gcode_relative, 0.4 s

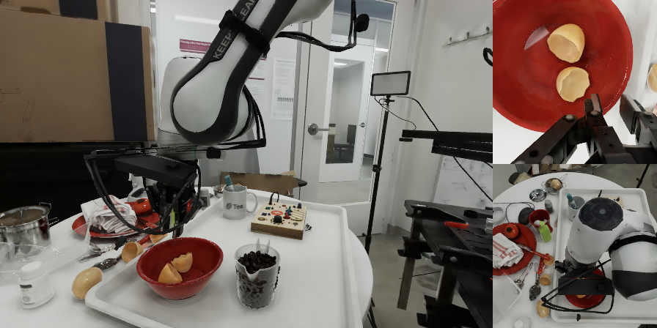R 683 116 96, 16 2 -99, 98 10 16, 22. Camera 350 484 336, 39 -90 -19, -91 -41 2

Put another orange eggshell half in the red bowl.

G91 G1 X54.9 Y7.1 Z0.3 A4.1 B-6.9 C-7.9 S22.2
